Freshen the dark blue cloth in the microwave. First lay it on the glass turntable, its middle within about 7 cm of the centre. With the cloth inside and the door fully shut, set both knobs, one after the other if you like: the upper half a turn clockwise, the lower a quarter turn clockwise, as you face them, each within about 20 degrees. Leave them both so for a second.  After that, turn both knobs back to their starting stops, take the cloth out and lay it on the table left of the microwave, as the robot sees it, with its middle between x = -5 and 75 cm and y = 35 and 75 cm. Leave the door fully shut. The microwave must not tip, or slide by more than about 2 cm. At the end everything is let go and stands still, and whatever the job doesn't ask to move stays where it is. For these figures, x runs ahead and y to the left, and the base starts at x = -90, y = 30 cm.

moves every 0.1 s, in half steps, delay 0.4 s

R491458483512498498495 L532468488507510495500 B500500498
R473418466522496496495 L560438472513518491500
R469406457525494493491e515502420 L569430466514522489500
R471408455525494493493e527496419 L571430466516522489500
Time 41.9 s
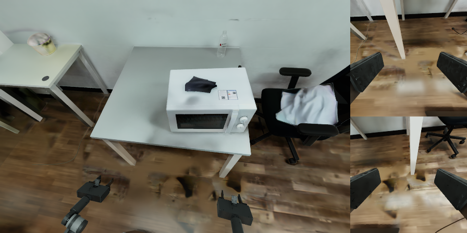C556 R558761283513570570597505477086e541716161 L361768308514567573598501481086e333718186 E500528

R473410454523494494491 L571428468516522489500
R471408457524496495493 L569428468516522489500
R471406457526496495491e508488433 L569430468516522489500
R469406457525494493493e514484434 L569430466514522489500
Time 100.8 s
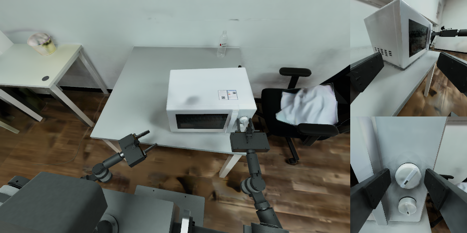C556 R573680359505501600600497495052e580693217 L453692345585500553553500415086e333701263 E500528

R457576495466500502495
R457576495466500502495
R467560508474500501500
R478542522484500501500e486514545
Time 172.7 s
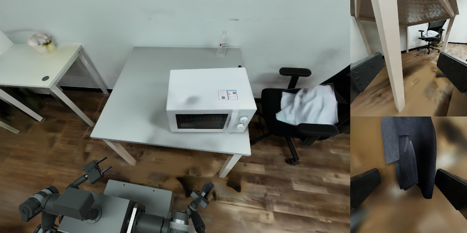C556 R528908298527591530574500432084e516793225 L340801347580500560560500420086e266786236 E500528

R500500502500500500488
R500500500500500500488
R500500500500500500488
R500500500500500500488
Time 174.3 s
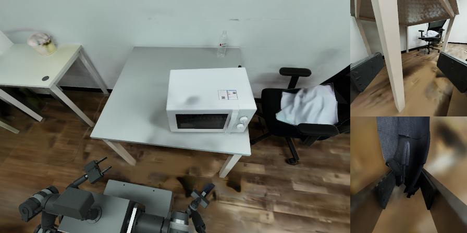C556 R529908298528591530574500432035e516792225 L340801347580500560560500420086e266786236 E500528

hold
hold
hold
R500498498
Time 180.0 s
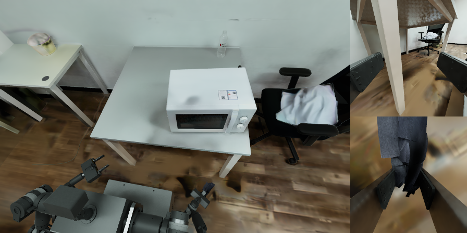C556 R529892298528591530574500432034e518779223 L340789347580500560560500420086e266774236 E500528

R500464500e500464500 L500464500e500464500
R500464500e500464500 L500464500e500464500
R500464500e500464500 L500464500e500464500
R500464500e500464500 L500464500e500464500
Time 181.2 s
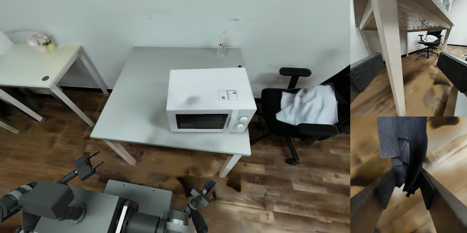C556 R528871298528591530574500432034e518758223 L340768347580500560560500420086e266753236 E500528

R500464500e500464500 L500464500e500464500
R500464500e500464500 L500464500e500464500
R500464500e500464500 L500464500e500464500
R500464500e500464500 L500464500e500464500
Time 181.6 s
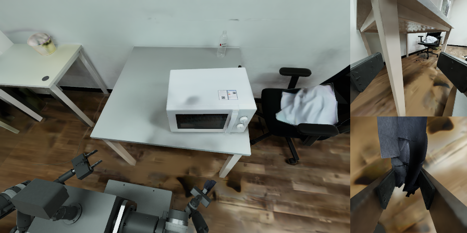C556 R528864298528591530574500432034e518751223 L340761347580500560560500420086e266746236 E500528

R500464500e500464500 L500464500e500464500
R500464500e500464500 L500464500e500464500
R500464500e500464500 L500464500e500464500
R500464498e500464500 L500464500e500464500
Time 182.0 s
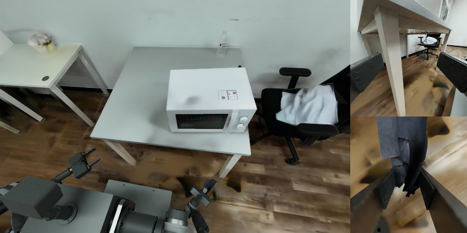C556 R528858298527591530574500432034e518745223 L340754347580500560560500420086e266740236 E500528

R500464498e500464500 L500464500e500464500
R500464500e500464500 L500464500e500464500
R500464500e500464500 L500464500e500464500
R500464500e500464500 L500464500e500464500
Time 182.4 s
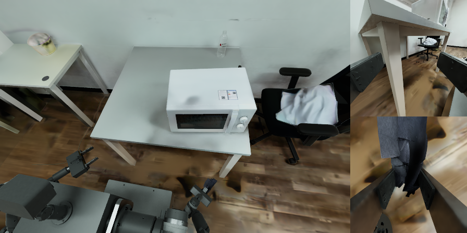C556 R528850298527591530574500432034e518737223 L340747347580500560560500420086e266732236 E500528

R500464500e500464500 L500464500e500464500
R500464500e500464500 L500464500e500464500
R500464500e500464500 L500464500e500464500
R500464500e500464500 L500464500e500464500
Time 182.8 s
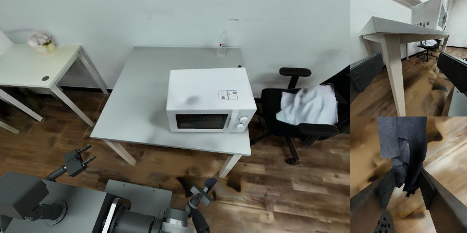C556 R528844298528591530574500432034e518731223 L340740347580500560560500420086e266726236 E500528

R500464500e500464500 L500464500e500464500
R500464500e500464500 L500464500e500464500
R500464500e500464500 L500464500e500464500
R500464500e500464500 L500464500e500464500
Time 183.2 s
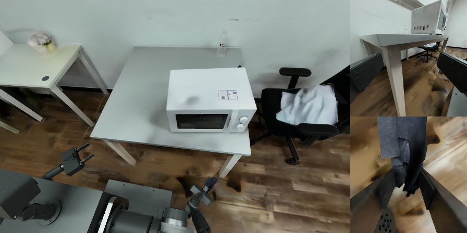C556 R528836298528591530574500432034e518723223 L340733347580500560560500420086e266718236 E500528

R500464500e500464500 L500464500e500464500
R500464500e500464500 L500464500e500464500
R500464500e500464500 L500464500e500464500
R500464500e500464500 L500464500e500464500
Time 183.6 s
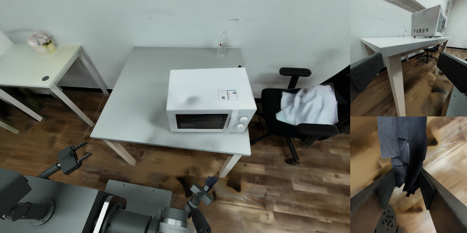C556 R528829298528591530574500432034e518716223 L340726347580500560560500420086e266711236 E500528

R500464500e500464500 L500464500e500464500
R500464500e500464500 L500462500e500464500
R500464500e500464500 L500462500e500464500
R500464500e500464500 L500464500e500464500
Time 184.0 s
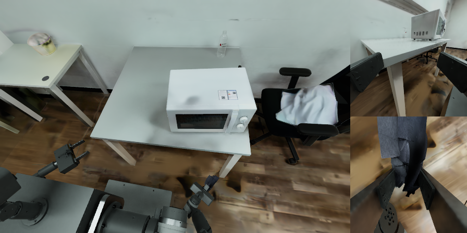C556 R528823298528591530574500432034e518710223 L340719347580500560560500420086e266705236 E500528

R500464500e500464500 L500464500e500464500
R500464500e500464500 L500464500e500464500
R500464500e500464500 L500464500e500462500
R500468500e500468500 L500468500e500468500
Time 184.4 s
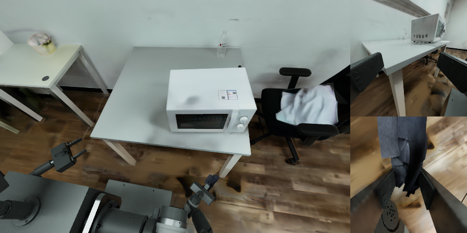C556 R528815298528591530574500432033e518702223 L340711347580500560560500420086e266697236 E500528

R500482500e500482500 L500482500e500482500
R500496500e496492503 Le502490500
Re495492505 Le504492501
Re498496502 Le502494500
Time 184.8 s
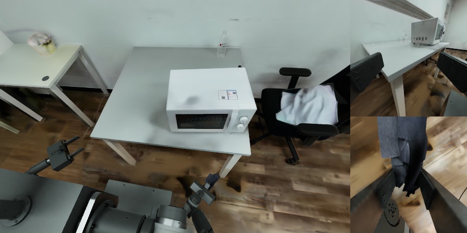C556 R528808298527591530574500432033e518696223 L340704347580500560560500420086e266691236 E500528

Re500500500 Le500498500
hold
hold
hold
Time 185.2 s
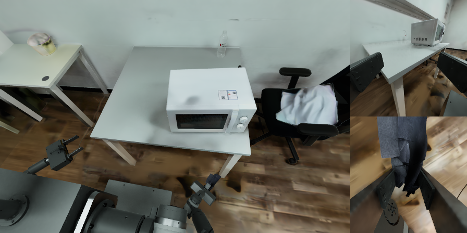C556 R529807297528591529573499432033e518694223 L340703347580500560560500420086e266689236 E500528

hold
R491494504
R481488505500502500500
R475486507498504502500
R474486505
R474488505500504500500
R475488507
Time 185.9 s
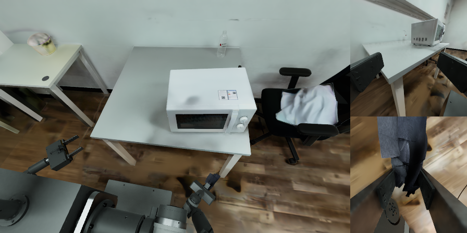C556 R528806298528591530573500432033e518694223 L340703347580500560560500420086e266689236 E500528

R475486507500502502500
R476488504498504502500
R476488504
R474488505
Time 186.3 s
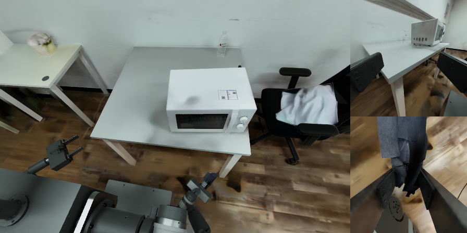C556 R522803299528592529572500430033e516695223 L340703347580500560560500420086e266689236 E500528

R475488507500504500500
R474488505
R475486507500504502500
R477486506
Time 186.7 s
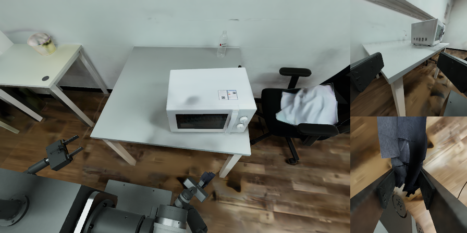C556 R517801300528592527570500429033e514696223 L340703347580500560560500420086e266689236 E500528

R474486505498502500500
R476488504498504500500
R477488506
R477488506
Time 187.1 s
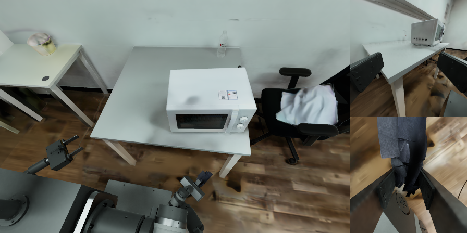C556 R512798301528592527568500427033e511697224 L340703347580500560560500420086e266689236 E500528

R475488507500504502500
R475486507
R475486507498504500500
R474486505
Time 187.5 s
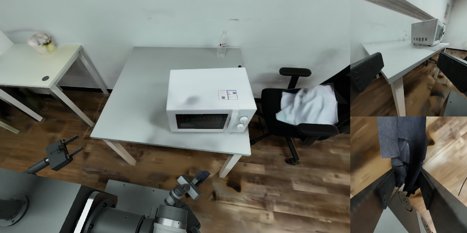C556 R508796302528593525567500426033e509698225 L340703347580500560560500420086e266689236 E500528

R473486507500502502500
R477488506500504502500
R477488506e476506504
R475488507
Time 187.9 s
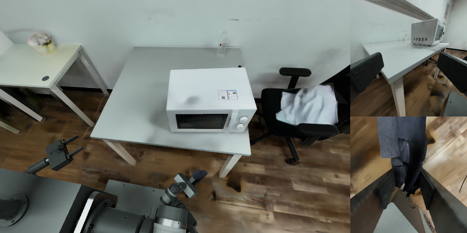C556 R502793304528593524565499424033e506699227 L340703347580500560560500420086e266689236 E500528

R474488505500504500500
R474486505
R475486507498504502500
R475486507
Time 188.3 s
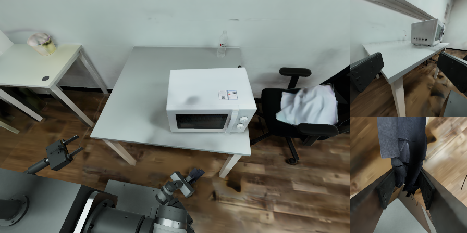C556 R497791305528593523564500423033e502701228 L340703347580500560560500420086e266689236 E500528

R473486507
R477488506500504500500
R477488506
R477486506500502500500
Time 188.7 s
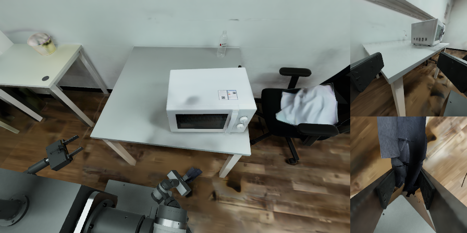C556 R492788306528593522562500421033e498702229 L340703347580500560560500420086e266689236 E500528

R475486507498504500500
R475486507
R475486507500502502500
R474486505500504502500
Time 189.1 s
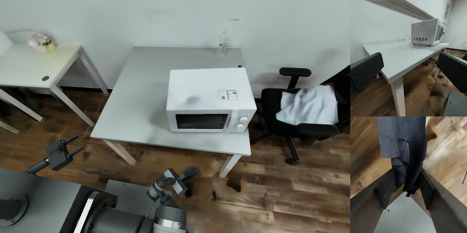C556 R486786307528594521560500420033e495703231 L340703347580500560560500420086e266689236 E500528

R475486507
R477488506
R449466511498506502500
R422444518498510502500
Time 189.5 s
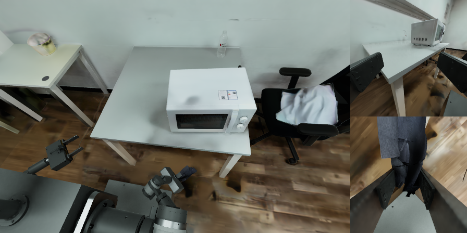C556 R481783309528594520558500419033e491703234 L340703347580500560560500420086e266689236 E500528

R414430521500508502500
R420426520500506502500
R428420517
R434414516498502502500
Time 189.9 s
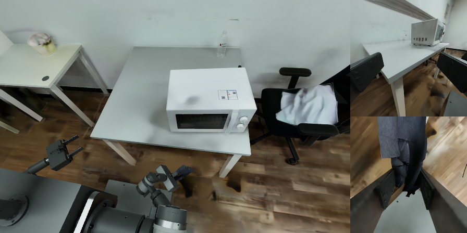C556 R473777310528594518555499416033e485703238 L340703347580500560560500420086e266689236 E500528

R439410513e466484561
R443406512e475480565
R450406513
R448406513
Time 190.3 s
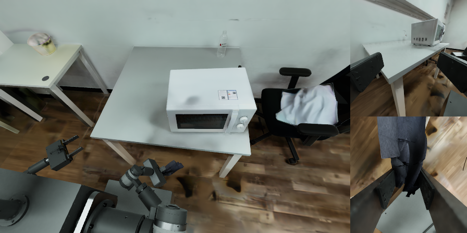C556 R457762314528595516552500414033e472702246 L340703347580500560560500420086e266689236 E500528

R447406511
R447406511
R450406513
R451406513
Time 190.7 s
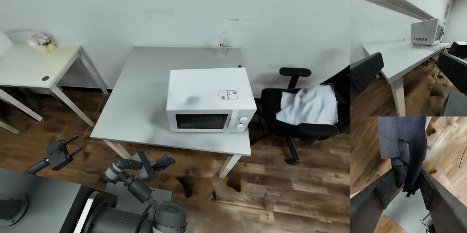C556 R445742317528595516551499414033e465697260 L340703347580500560560500420086e266689236 E500528

R457412532501492496500e521374639
R462418551503486495500e517360619
R482450546504488497500
R496482535502490498504
